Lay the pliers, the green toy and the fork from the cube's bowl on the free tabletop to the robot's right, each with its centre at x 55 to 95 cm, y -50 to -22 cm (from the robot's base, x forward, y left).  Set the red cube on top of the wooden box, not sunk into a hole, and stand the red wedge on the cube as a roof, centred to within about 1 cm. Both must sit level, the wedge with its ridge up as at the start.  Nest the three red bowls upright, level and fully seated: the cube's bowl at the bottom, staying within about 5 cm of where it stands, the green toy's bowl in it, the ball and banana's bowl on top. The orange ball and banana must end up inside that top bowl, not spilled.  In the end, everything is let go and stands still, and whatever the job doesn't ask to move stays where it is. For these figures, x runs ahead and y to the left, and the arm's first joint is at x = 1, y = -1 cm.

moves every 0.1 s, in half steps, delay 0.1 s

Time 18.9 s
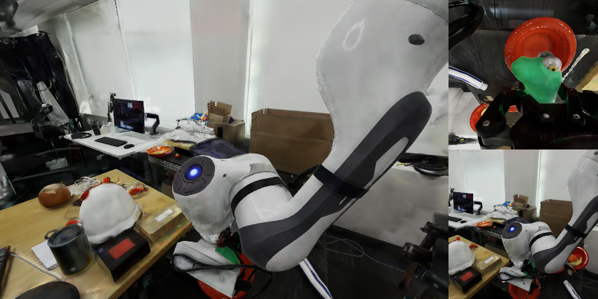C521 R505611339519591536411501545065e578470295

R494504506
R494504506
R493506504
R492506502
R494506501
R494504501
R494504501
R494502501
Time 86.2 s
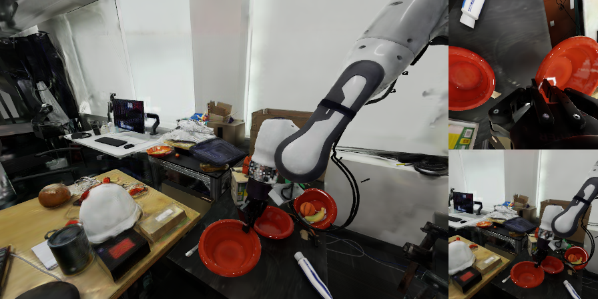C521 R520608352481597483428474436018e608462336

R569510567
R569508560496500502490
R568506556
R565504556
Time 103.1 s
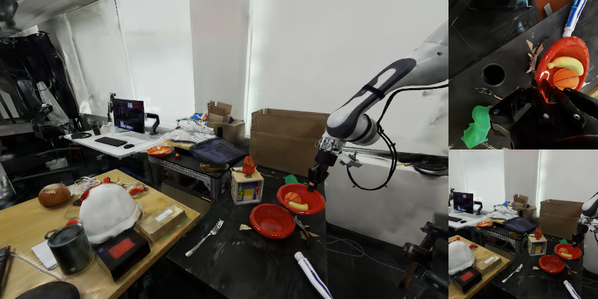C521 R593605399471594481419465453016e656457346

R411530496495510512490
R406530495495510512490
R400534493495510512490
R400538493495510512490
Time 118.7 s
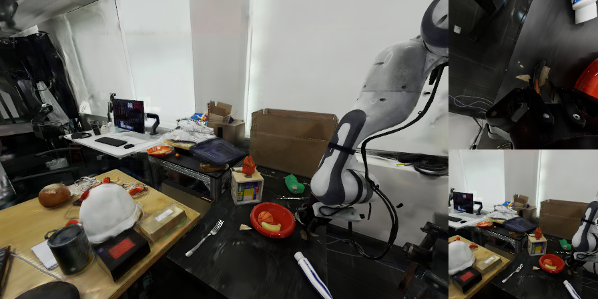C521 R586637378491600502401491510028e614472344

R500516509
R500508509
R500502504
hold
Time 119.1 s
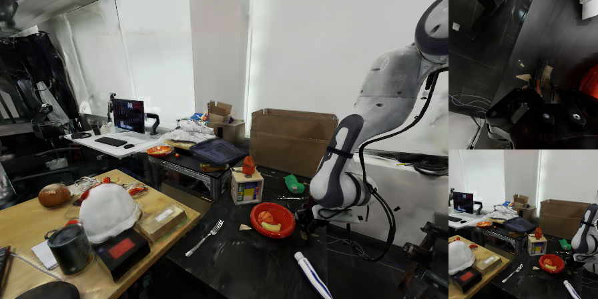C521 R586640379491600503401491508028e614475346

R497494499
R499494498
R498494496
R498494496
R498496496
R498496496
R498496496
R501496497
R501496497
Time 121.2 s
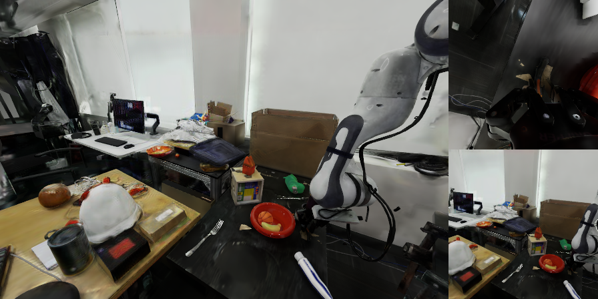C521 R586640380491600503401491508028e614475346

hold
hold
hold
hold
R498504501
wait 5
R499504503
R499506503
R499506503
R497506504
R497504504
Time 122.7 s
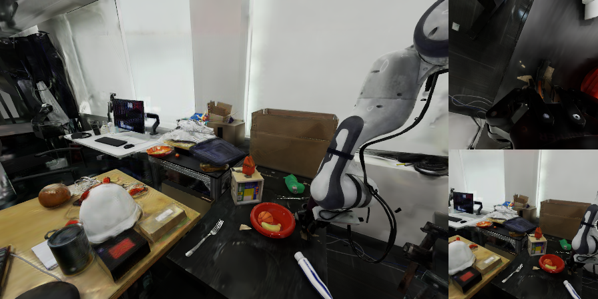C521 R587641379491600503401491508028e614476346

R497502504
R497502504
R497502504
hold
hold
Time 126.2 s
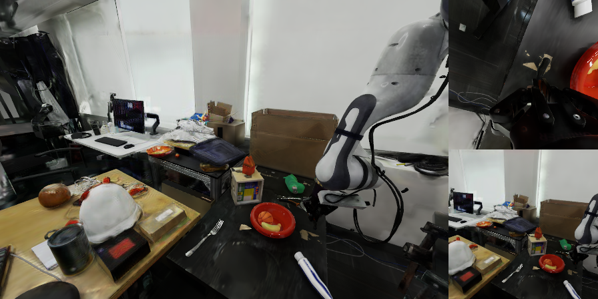C521 R591628382493600502401492509014e618463342

R500488500
R497496499
R496502497
R497504499
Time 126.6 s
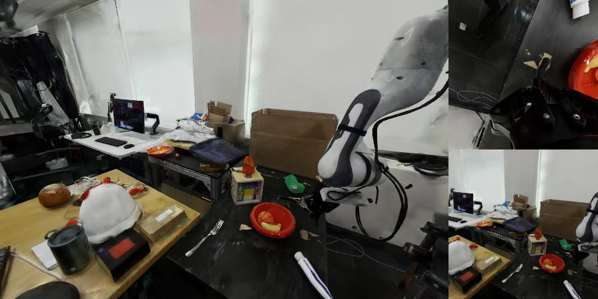C521 R592625382492600502401492508014e619461341

R496504502
R498504505
R498504505
R500504504
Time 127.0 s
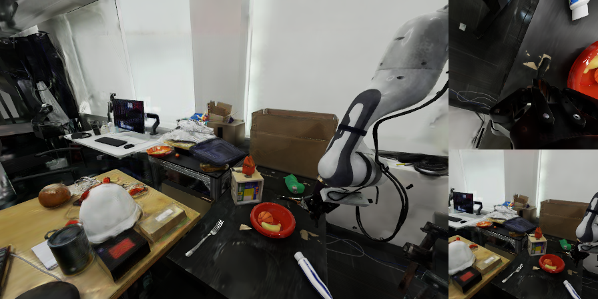C521 R592625382492600502401492508014e619461341

R500504504
R499506503
R499506503
R512494526
R524482548
R537470571500498500490
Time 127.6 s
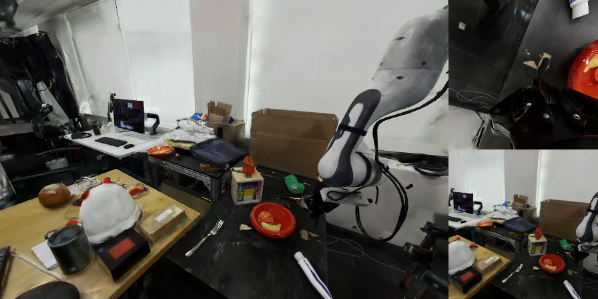C521 R592625383492600503401491508014e620461342

R545460582
R546454584496494500490
R532462558496496500490
R529464557496496500490
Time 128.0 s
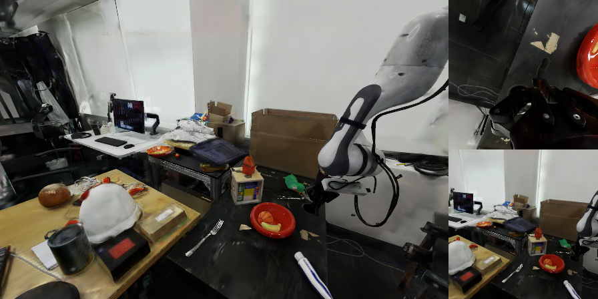C521 R599621395491599505401491508014e624460343

R529468557495494498490
R535466568493494499490
R527472554495496498490
R533474560495496498490
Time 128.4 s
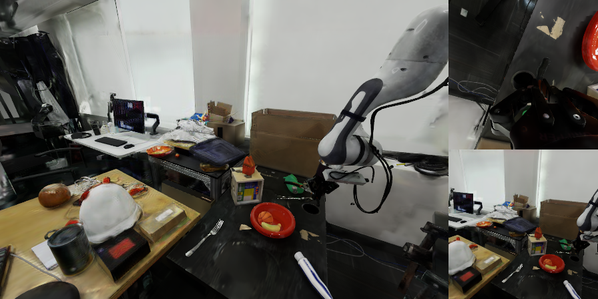C521 R603617404491599505401491506014e628458344

R535478563495496498490
R540478574495494498490
R530484559495496498490
R535490563495496498490
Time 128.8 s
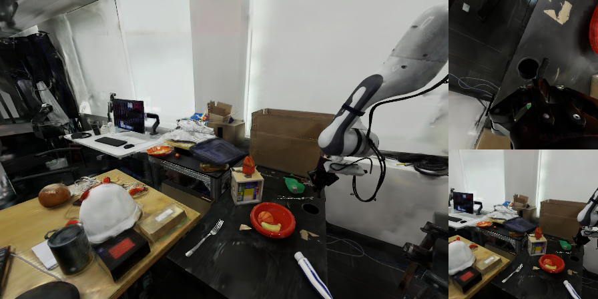C521 R609614414491599505401491505014e631458345

R535498568495496498490
R539502579495494498490
R530506563495494498490
R532512567495496498490
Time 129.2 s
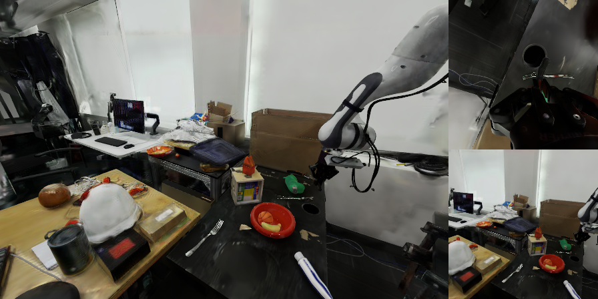C521 R614612423491599505401490504014e635460347

R535516572495496498490
R538518582495496498490
R529516566495496498490
R533524569496494497490
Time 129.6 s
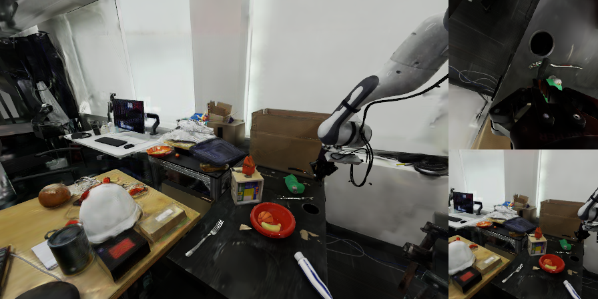C521 R620613433490599504401490503014e638465350

R532532571496494497490
R531534570496494497490
R531550570495494498490
R530564568495494498490
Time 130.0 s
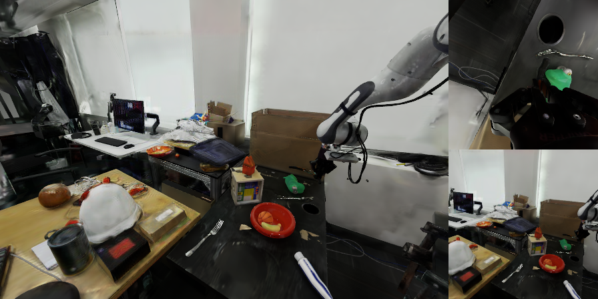C521 R625616442490599504400490502014e640472353

R524560555495496498490
R518572545496496497490
R513576536496496497490
R508570527496496497490
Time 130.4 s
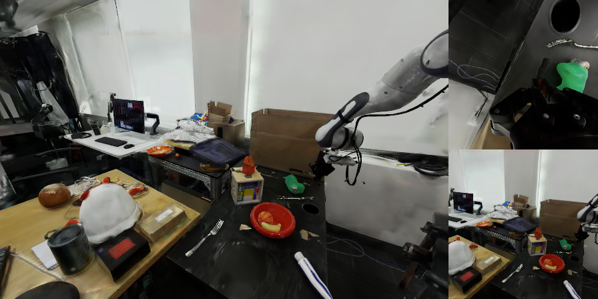C521 R629624449490599504400490501014e642483357

R503566519496496497490
R501556511
R499546507
R500536504
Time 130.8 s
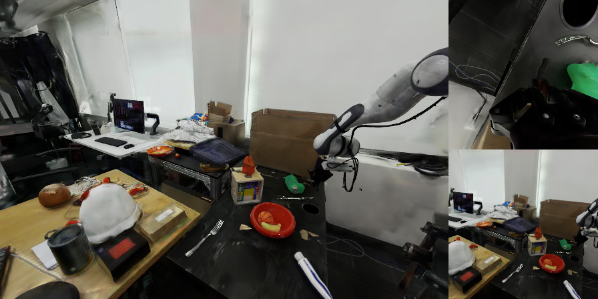C521 R630633450490599503400490501014e643492359

R499528503
R499524503
R498522501
R498522501
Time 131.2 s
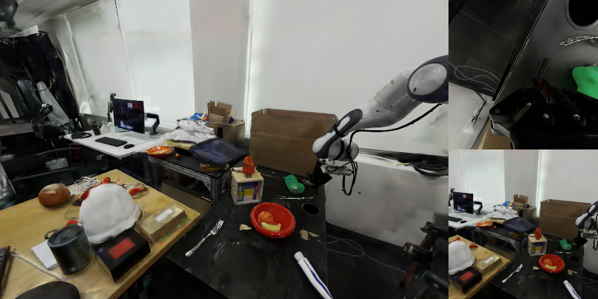C521 R630637450490599503400490501014e643496359

R498522501
R496518502
R497514504
R497508506
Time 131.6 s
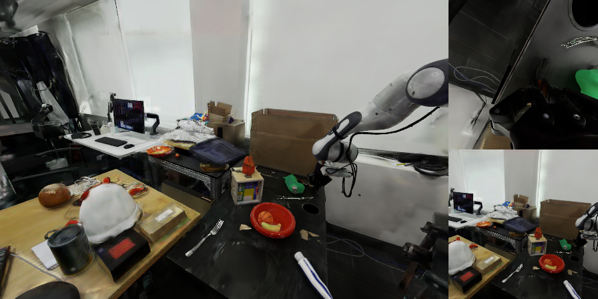C521 R630640449490600502400490501014e643498359

R497506506
R497504506
R497504504499496498518
R496504502497498499518
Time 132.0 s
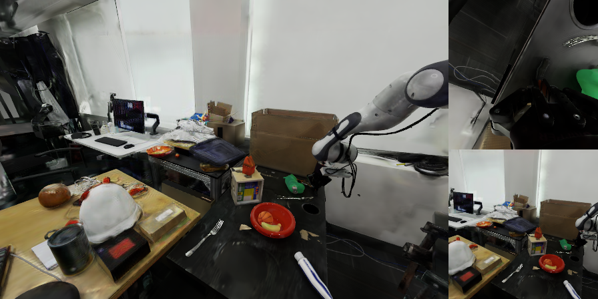C521 R630640450491600503400491500014e643499359

R497504499497498499518
R498504496497498499510
R499504494
R499504494
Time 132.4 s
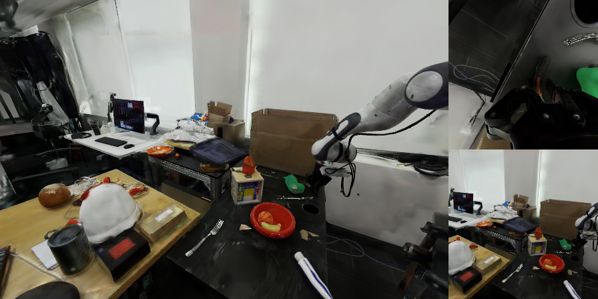C521 R629640451491600503400491499032e642499359

R500502496
hold
hold
hold
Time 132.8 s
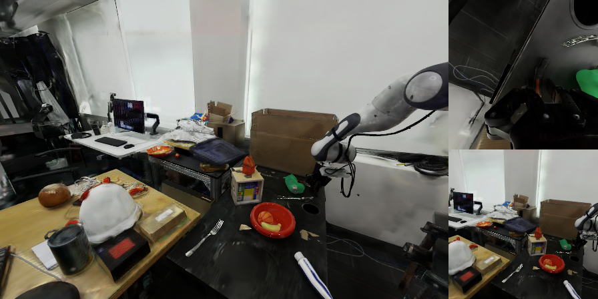C521 R629641450491600502400491499032e642499359

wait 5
R502472499
R502446499
R501404497500500500524
R501370490498500501524
R503350480496500500540
R503340473496502500533
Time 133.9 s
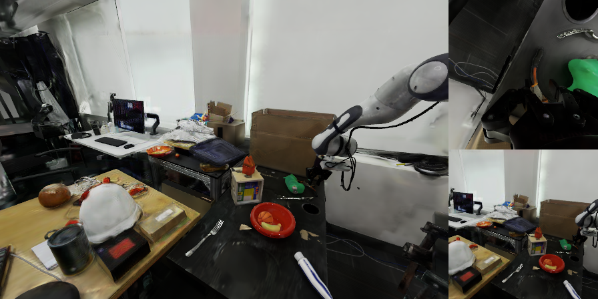C521 R629633453491600504400491499044e642495359

R504362466496502500534
R504388461496502500525
R503432460495502498515
R502466462496502497507
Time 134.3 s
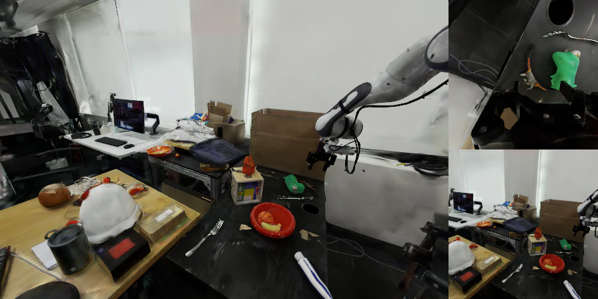C521 R629611454490599503400490498084e643478356

R502488467
R501496472
R502496478
R502492483
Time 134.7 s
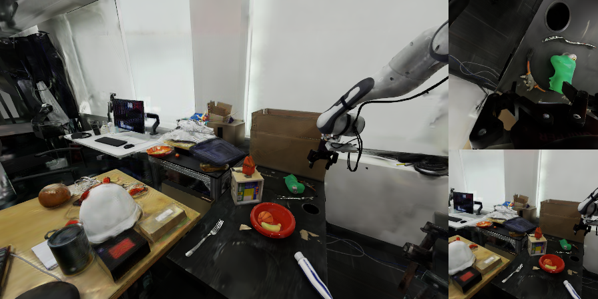C521 R629609452491600502400491498087e643474355

R500490488
R499490494
R499494498
hold
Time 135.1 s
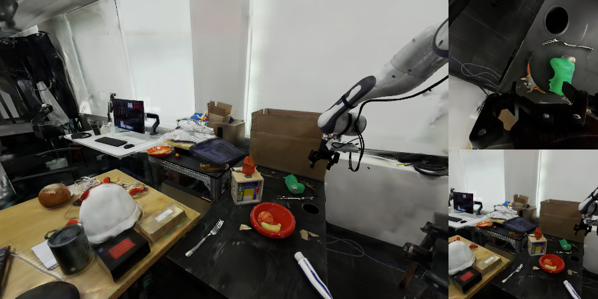C521 R630608450491600501400491499087e642472354

hold
R502504504
R500504504
R500502504
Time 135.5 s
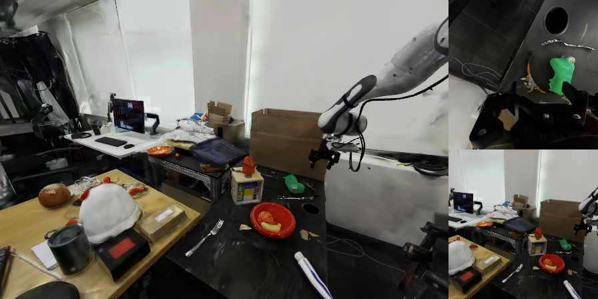C521 R630607449491600502400491499087e642471354

R500502504
R500502504
R500502504
R500502504
R500502504
R500502504
R500502504
R500502504
R499502503
R499502503
R499504503
R499504503
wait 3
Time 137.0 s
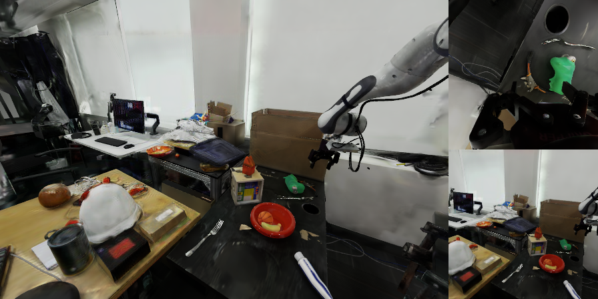C521 R630608450492600502400492499087e642472354

done
